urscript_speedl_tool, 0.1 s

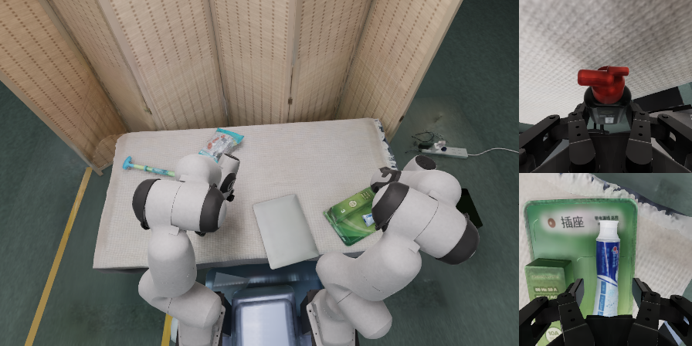R 539 1163 545, 0 100 0, 48 0 -88, 58. L -259 1179 463, -40 71 -58, 83 0 -56, 44. Camera 1254, -2 85 52, 100 2 0

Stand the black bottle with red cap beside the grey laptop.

speedl(in_tool([0.000, 0.000, 0.000, 0.00, 0.00, 0.00]), a=5) # right
rq_move(82) # right
speedl(in_tool([0.000, 0.000, 0.000, 0.00, 0.00, 0.00]), a=5) # left
rq_move(242) # left
